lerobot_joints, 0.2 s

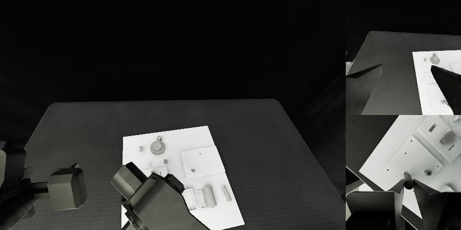R joints 46 118 98 -62 -1 0, 293 62 75, 8 11 -99, 73 -69 -2, 14. L joints 0 71 75 -45 -1 -1, 354 254 277, 75 2 -66, 3 -100 1, 86. Camera 232 25 602, 61 -6 -79, -7 -100 3
{"right_j1.pos": 46.4, "right_j2.pos": 118.3, "right_j3.pos": 98.4, "right_j4.pos": -62.3, "right_j5.pos": -0.8, "right_j6.pos": 0.0, "right_grip.pos": 16, "left_j1.pos": 0.4, "left_j2.pos": 70.9, "left_j3.pos": 74.9, "left_j4.pos": -45.2, "left_j5.pos": -0.8, "left_j6.pos": -1.2, "left_grip.pos": 100}

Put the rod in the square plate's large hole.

{"right_j1.pos": 46.5, "right_j2.pos": 118.4, "right_j3.pos": 97.2, "right_j4.pos": -61.1, "right_j5.pos": -0.8, "right_j6.pos": -0.2, "right_grip.pos": 10, "left_j1.pos": 0.4, "left_j2.pos": 70.9, "left_j3.pos": 74.9, "left_j4.pos": -45.2, "left_j5.pos": -0.8, "left_j6.pos": -1.2, "left_grip.pos": 100}
